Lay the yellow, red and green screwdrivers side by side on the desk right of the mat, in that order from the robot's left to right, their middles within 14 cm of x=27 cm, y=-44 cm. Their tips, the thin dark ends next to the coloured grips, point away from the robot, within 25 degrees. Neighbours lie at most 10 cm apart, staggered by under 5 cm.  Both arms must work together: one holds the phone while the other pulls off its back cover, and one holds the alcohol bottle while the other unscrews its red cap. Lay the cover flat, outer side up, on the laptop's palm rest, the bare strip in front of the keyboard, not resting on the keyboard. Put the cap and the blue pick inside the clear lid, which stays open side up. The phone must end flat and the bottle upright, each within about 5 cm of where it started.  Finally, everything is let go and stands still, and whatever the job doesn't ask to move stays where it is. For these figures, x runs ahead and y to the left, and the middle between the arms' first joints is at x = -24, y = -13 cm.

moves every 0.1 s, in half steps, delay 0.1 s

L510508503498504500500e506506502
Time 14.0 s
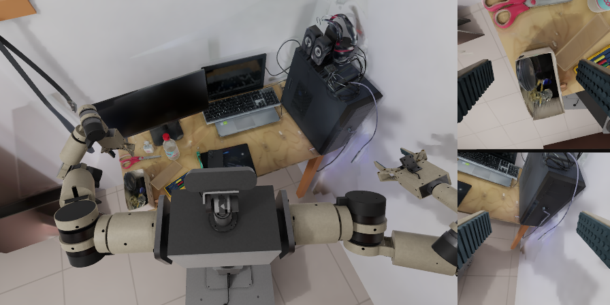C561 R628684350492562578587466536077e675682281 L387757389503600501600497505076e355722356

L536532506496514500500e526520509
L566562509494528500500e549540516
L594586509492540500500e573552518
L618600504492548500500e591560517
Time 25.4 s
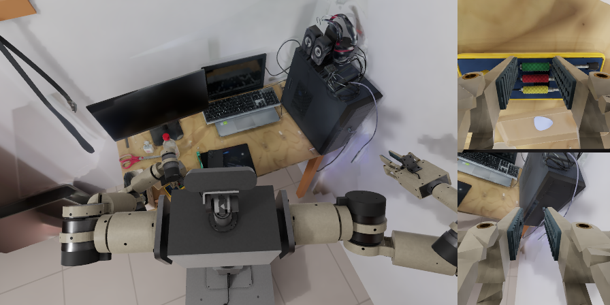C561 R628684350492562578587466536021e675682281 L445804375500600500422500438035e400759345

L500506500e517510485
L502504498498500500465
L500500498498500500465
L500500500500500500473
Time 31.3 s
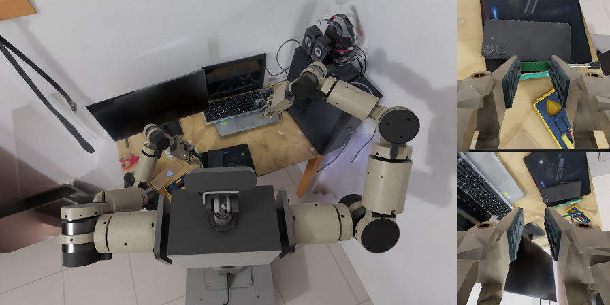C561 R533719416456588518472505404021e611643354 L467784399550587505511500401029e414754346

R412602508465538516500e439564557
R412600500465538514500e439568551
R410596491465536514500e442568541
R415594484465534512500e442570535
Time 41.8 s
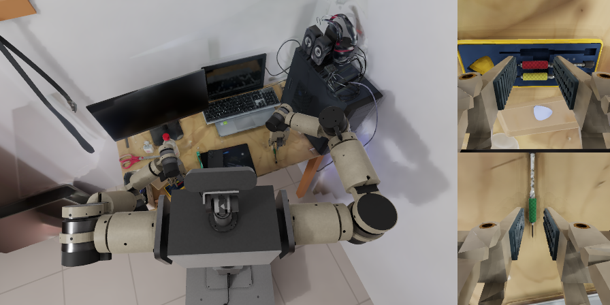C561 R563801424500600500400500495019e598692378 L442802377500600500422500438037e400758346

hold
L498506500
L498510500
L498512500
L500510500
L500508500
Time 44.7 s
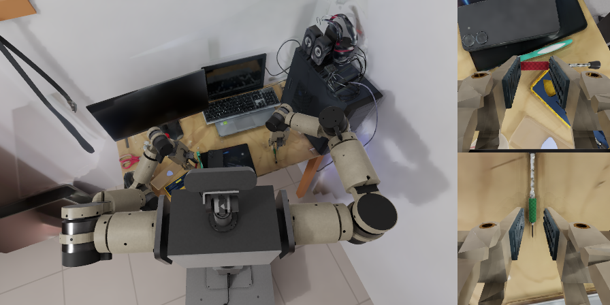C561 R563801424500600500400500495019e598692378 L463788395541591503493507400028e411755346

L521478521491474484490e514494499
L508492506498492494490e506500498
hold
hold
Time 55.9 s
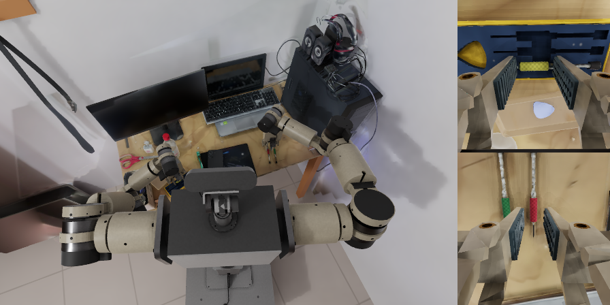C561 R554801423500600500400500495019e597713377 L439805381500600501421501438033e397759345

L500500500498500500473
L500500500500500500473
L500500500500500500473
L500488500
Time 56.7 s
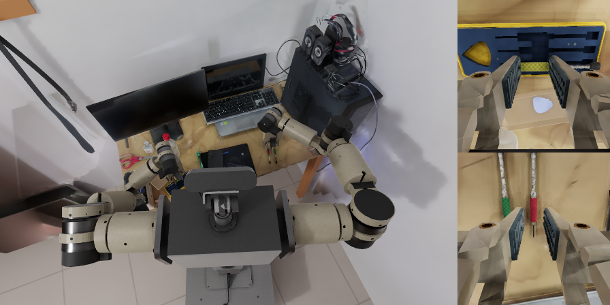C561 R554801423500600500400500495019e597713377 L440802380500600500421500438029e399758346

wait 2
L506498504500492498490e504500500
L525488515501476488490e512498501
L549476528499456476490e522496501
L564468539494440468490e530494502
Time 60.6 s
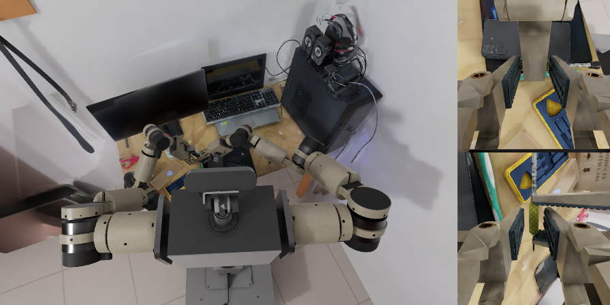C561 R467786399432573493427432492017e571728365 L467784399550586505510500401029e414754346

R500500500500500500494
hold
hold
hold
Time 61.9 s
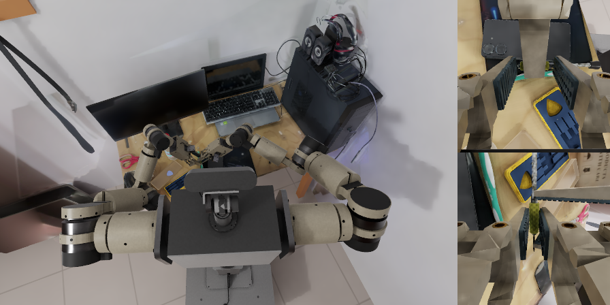C561 R467786399432573493427432492010e571728365 L467784399550586505510500401037e414754346

hold
L494488500500500500513
L488478497500500500513
L492484500500498500509
L498496502e471496513
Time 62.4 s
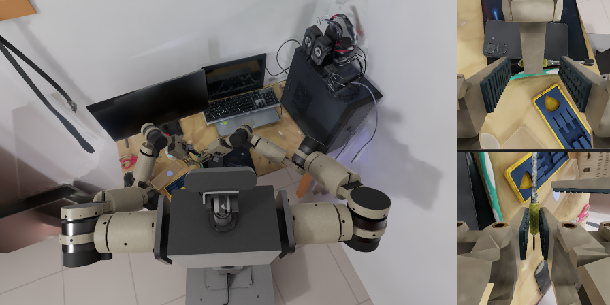C561 R467786399432573493427432492010e571728365 L466781398550586505510500401048e413754347

Le471498511
hold
hold
hold
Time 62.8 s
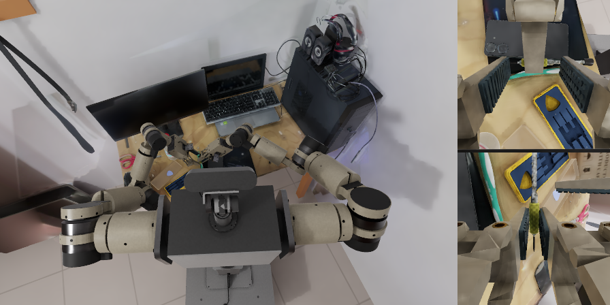C561 R467786399432573493427432492010e571727365 L466781399550586506511500401049e410753348

hold
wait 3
R529518511501500490500e506496504
R608558539506498466500e523486517
R703584574511498440500e545474530
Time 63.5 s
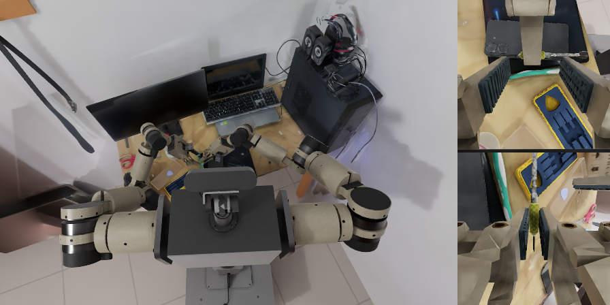C561 R474790401438579494422438491010e573726366 L466781399550586506511500401049e410753348

R774576596510504424500e554464537
R794540593506508424500e556458533
R757504573503510438500e549462526
R660488542502510462500e533476516
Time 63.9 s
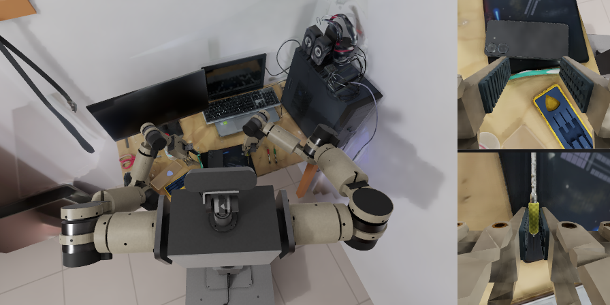C561 R532803419488599499401488492010e583719373 L466781399550586506511500401049e410753348

R557492515503504486500e512492505
R508498502
hold
hold
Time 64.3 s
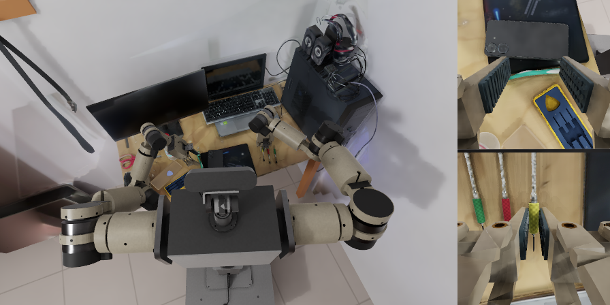C561 R546801423500600501400500495010e587717375 L466781399550586506511500401049e410753348

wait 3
R500512500
R500522500
R500520500
R500518500
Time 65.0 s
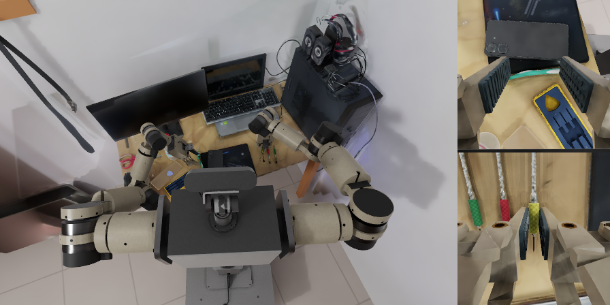C561 R546804423500600501400500495010e587718374 L466781399550586506511500401049e410753348

R500514498
R500510498
R500508500
R500504500500500500511
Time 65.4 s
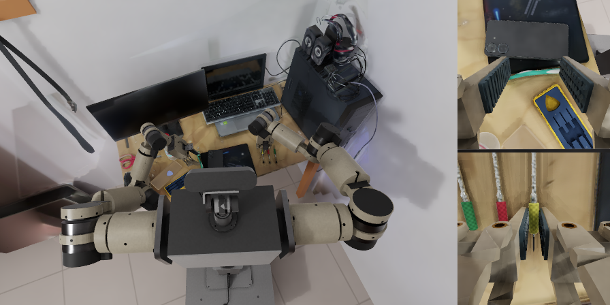C561 R546807423500600501400500495010e586719374 L466781399550586506511500401049e410753348

R498500500500500500511
R498500500500500500508
hold
hold
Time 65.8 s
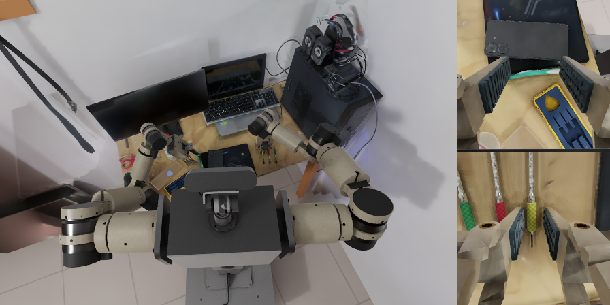C561 R546808423500600501400500495020e586719374 L466781399550586506511500401049e410753348

hold
hold
R500488500500500500540
R500476500500500500540
R500474502500500500540
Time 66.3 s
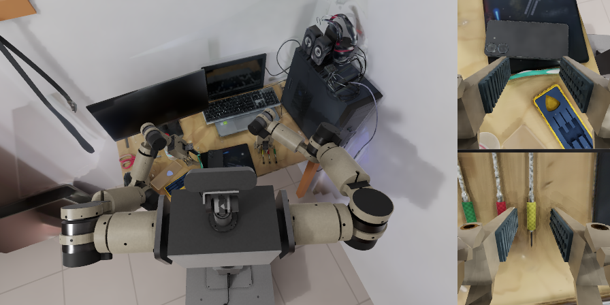C561 R546806423500600501400500495042e586719374 L466781399550586506511500401049e410753348

R500474502500500500524
R500472500500500500512
R500484500
hold
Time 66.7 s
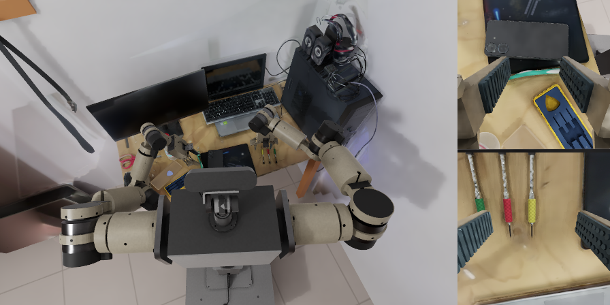C561 R546800423500600500400500495075e587716375 L466781399550586506511500401049e410753348

hold
hold
L504502500500502502500e502496504
L512506501498504504500e506490508
L522512501496504508500e509484514
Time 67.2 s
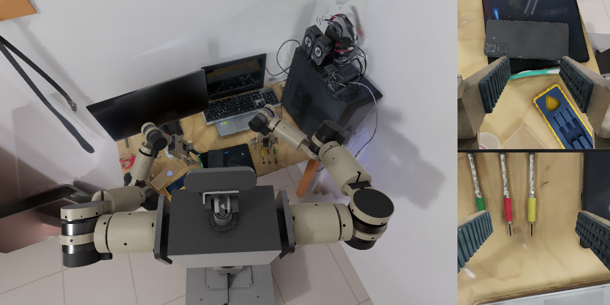C561 R546800423500600501400500495075e587716375 L466782399549587505510500400049e410752349

L532520502495506512500e513476519
L534526502495508516500e517470521
L530532504495508520500e521464525
L524536505497506522500e523462525
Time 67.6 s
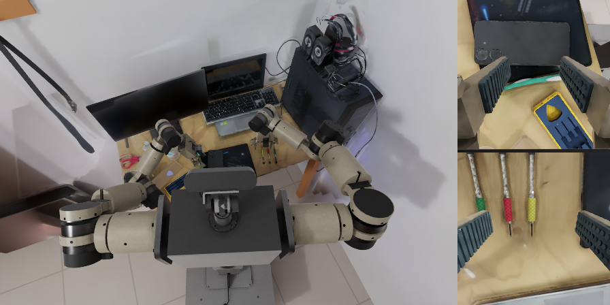C561 R546800423500600501400500495075e587716375 L473787399540592499505497400049e414747353

L516536509499504524500e523460523
L505538512499504526500e523456523
L495536516501502526500e523456519
L487530519503500524500e521462515
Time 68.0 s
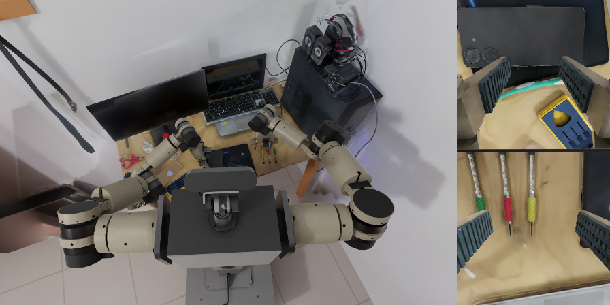C561 R546800423500600501400500495075e587716375 L475796401521598497503496400049e418738358

L481524519503500522500e517466513
L477518519505498518500e514472509
L481512515505498514500e510480506
L490506509502500508500e508486504
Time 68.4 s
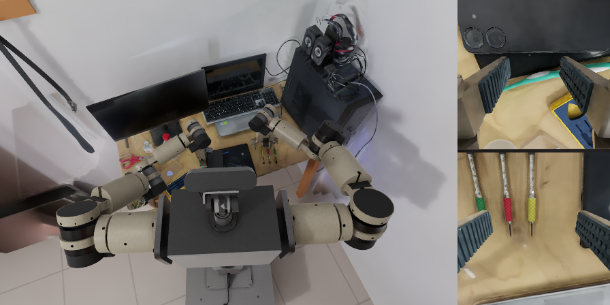C561 R546800423500600500400500495075e587716375 L471801405506600500504500400049e422731360

L496502504e504494500
hold
hold
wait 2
L502508502500500500471
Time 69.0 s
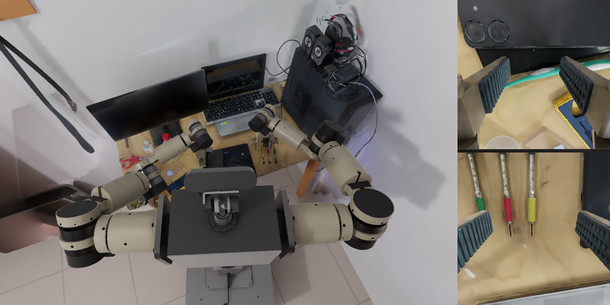C561 R546800423500600500400500495075e587716375 L470801406504600500504500400049e423730361

L502516502500498500471
L502516500500500500481
L500516500
L500514500
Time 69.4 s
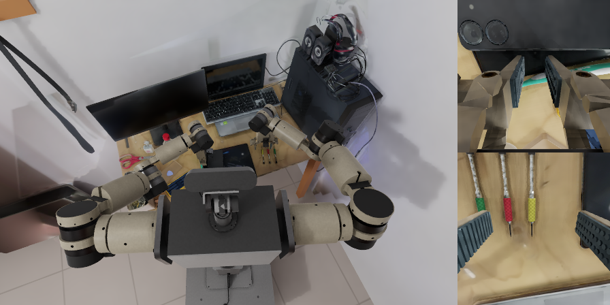C561 R546800423500600500400500495075e587716375 L471804407504600500504500400021e423730360

L500512500
L502508500
L504504500
L510502501
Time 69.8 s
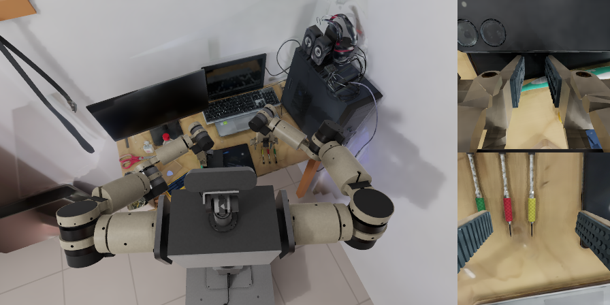C561 R546800423500600500400500495075e587716375 L471807407504600500504500400021e424730360

L518500501
L518500501
L516500501
L506490498
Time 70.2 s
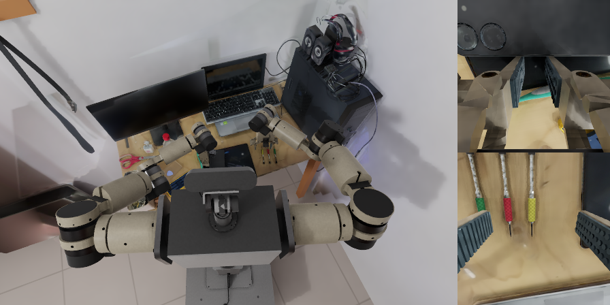C561 R546800423500600500400500495075e587716375 L474807407504600500504500400021e427728360

L494480498
L492478500500498500529
L494476502500498500529e485490511
L494474502500500500519e485488511
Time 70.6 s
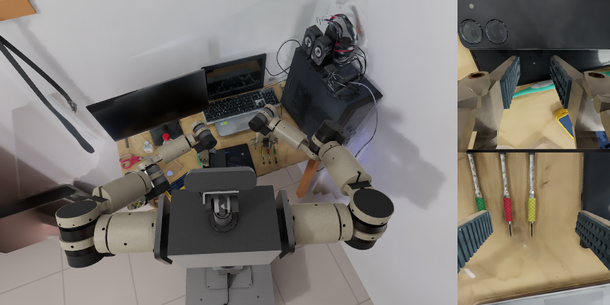C561 R546800423500600500400500495075e587716375 L474803406504600500504500400038e426727360

L490474501
L494478500
L498490502
hold
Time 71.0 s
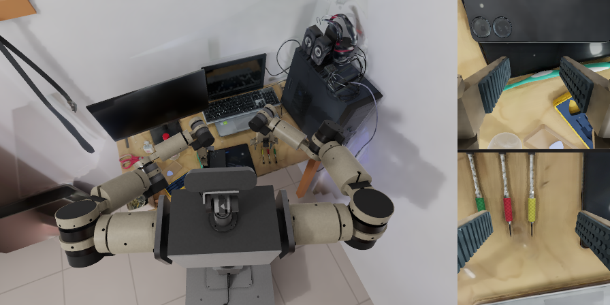C561 R546800423500600500400500495075e587716375 L472798407503600500504500400049e424726362

hold
hold
L502502494e496510498
L505506478500500498500e488530491
L508512458500500494500e479554485
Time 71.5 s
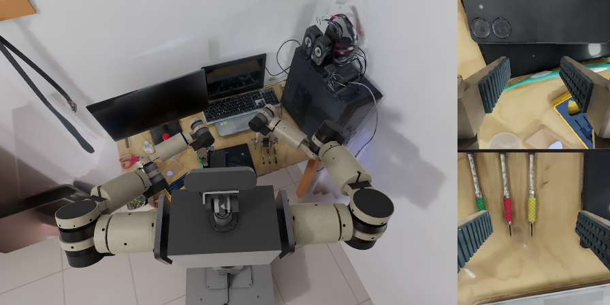C561 R546800423500600500400500495075e587716375 L473798405504600500504500400049e423728361

L509516444500500492500e473566477
L505516440500500494500e475564473
L503512446500500494500e481554473
L502508464e487536481
